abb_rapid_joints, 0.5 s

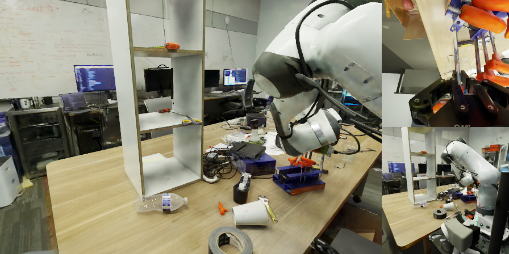R joints 24 52 -64 -134 26 184 43, 393 -508 209, -1 -76 -65, 100 1 -4, 10. Camera 86 453 536, 78 -56 -28, -59 -81 0
MoveAbsJ [23.7,52.3,-63.7,-133.7,25.7,183.7,43.2], vmax, fine, tool0;
g_MoveTo 9.8;

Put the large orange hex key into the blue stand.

MoveAbsJ [26.8,55.3,-65.7,-132.8,25.7,179.2,44.5], vmax, fine, tool0;
g_MoveTo 0.0;
